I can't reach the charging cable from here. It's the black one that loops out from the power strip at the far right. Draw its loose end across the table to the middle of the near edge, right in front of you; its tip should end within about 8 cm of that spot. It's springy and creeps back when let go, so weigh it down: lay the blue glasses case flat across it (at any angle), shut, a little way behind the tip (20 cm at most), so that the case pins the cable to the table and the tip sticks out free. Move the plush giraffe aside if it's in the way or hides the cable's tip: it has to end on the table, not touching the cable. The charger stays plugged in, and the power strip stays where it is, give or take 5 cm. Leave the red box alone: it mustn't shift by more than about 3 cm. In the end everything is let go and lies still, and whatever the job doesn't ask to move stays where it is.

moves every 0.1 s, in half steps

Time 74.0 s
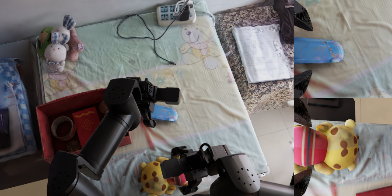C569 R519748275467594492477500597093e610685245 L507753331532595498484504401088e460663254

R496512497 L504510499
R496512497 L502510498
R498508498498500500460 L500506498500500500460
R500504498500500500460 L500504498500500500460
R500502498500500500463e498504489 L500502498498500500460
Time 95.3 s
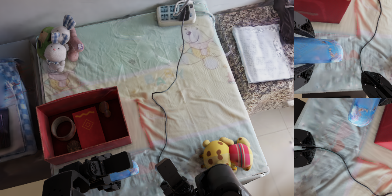C569 R512752268477593529579500561003e592694216 L471742275531594511529502404060e414668198

R498506489e531498529
R501506496
R499504496
R499504496e520496524
R499504496e524496531
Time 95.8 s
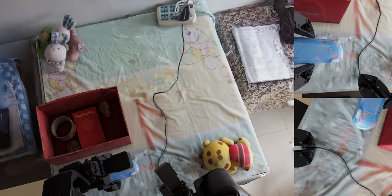C569 R512753266477593529579501561003e597693220 L471742275531594511529502404060e414668198

R502504498
hold
hold
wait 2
L528500512
L555502521
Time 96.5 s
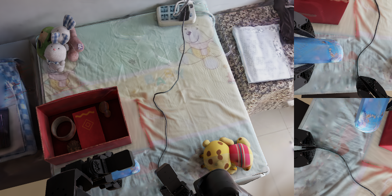C569 R512754266477593529579500562003e599693222 L474742277530595512529502404060e416670200

L575500523
L548502514
L548502516
L555504521
L575500523
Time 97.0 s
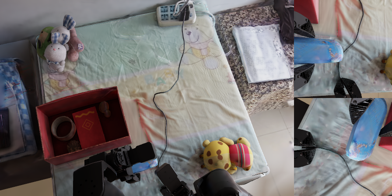C569 R512754266477593529579500562003e599693222 L489742282531594511529502404060e425676211

L546500513
L544504515498506500490
L553510523498506502490
L566510527498508500490e555518543
L546508517498506500490e540514524
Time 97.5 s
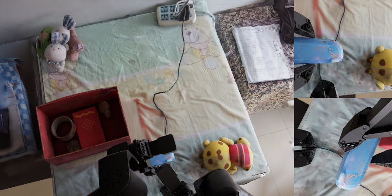C569 R512754266477593529579500561003e599693222 L502744287532594509525501403060e434679221

L534516515498506500490
L530522514500506500490
L528522512500504500490
L523518507498504500490
L511518504
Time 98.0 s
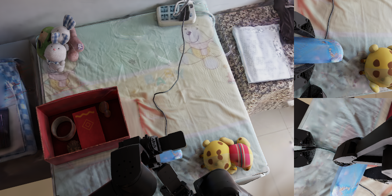C569 R512754266477593529579500561003e599693222 L509748290532594507520500402060e440681224

L502520502
L500520498
L500516498
L500512498
L500512498
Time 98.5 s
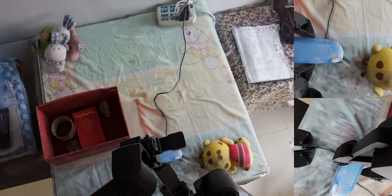C569 R512754266477593529579500561003e599693222 L509751290532594507520500402060e441682224

L500514498
L500514498
L500510498
L500506498
L500504498
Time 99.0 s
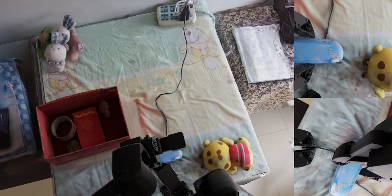C569 R512754266477593529579500561003e599693222 L509753291532594507520500402060e442682223

L500504498
L498506498
L498504498
L498504498
L498504498
L498504498
L498504498
L498504498
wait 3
R500500500498500500530 L498502498500500502519
R500500500498500500530 L498502498500500502519
R500500500500500500523 L500502498500500500516
R500500500500500500509 L502498502500500500507
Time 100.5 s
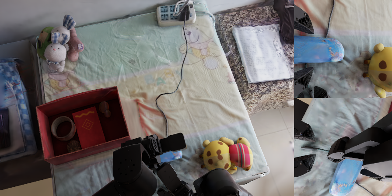C569 R512754266477593529579500561030e599693222 L509754290532595506520500402077e442683223

hold
hold
hold
hold
R508472502500498500500 L488468498
R518444503500496498500 L476438495
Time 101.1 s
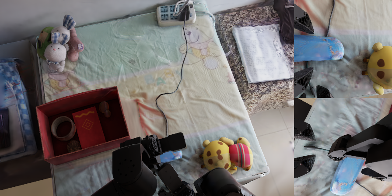C569 R514750266477593528578500563032e600693223 L508750289532595505520499402078e440681224

R528438512 L464428499
R538448514502500502500e544488533 L458434496
R550454516502498500500e568480550 L453436493
R555452519 L449436492
R528470512 L468462498
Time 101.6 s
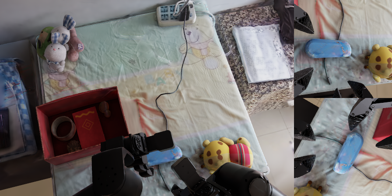C569 R524737268477593528577500564032e608690228 L498734287532595506520500402078e430675224

R510490510 L487488502
L500500498
L500500498
hold
hold
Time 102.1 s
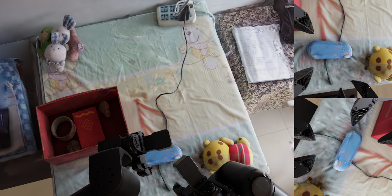C569 R524737269477593529577500564032e609690229 L497733288532595507520500402078e429674224

hold
hold
hold
hold
hold
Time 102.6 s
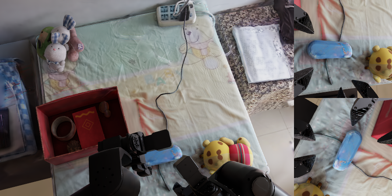C569 R524737269477593529577499564032e609690229 L497733287532595507520500402078e429674224

hold
hold
hold
hold
hold
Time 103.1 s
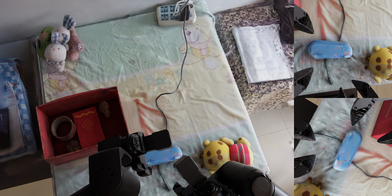C569 R524737269477593529577499564032e609690229 L497733287532595507520500402078e429674223

done
